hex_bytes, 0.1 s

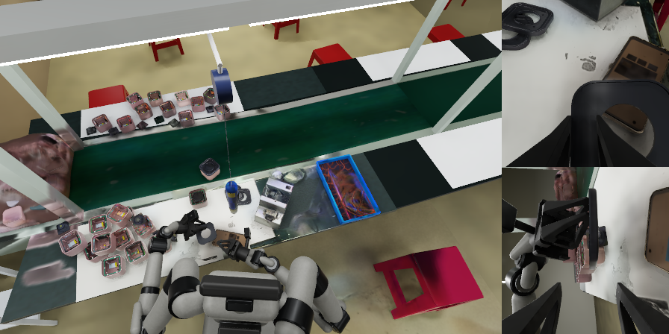R -112 1213 331, -89 19 40, 20 98 -3, 47. L -198 1227 420, 79 56 25, 35 -9 -93, 20. Camera 1304, 1 86 51, 100 -2 0

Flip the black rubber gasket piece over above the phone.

81A81183E800800800762800800800800800800E83
